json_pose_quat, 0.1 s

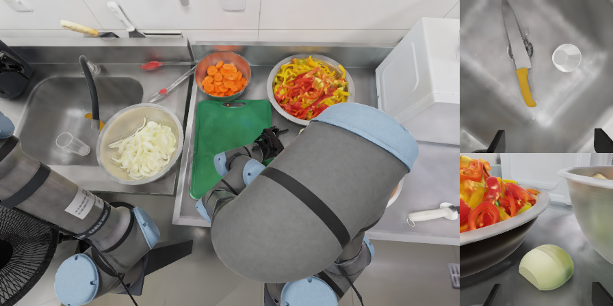R 484 -296 237, 46 -83 -32, -88 -48 0, 87. L 573 711 408, 0 0 -100, -67 74 0, 88. Camera 152 -118 1020, 32 7 -94, 8 -100 -5
{"right": {"position": [0.484, -0.296, 0.237], "rotation": [0.296, 0.700, -0.414, 0.500], "gripper": 0.087}, "left": {"position": [0.573, 0.711, 0.408], "rotation": [0.001, 0.358, -0.934, 0.002], "gripper": 0.088}}

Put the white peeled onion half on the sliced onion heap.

{"right": {"position": [0.493, -0.322, 0.235], "rotation": [0.301, 0.697, -0.419, 0.498], "gripper": 0.088}, "left": {"rotation": [0.000, 0.358, -0.934, 0.001]}}
